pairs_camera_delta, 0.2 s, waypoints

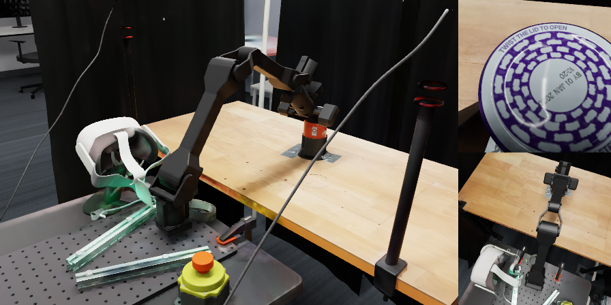R 272 -98 1312, 48 42 77, 75 26 -61, 67. Camera 547, 0 -92 -40

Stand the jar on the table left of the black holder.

position x=+1 y=-18 z=-7 rotation rx=+0.8 ry=+0.7 rz=-1.2 grip=-41
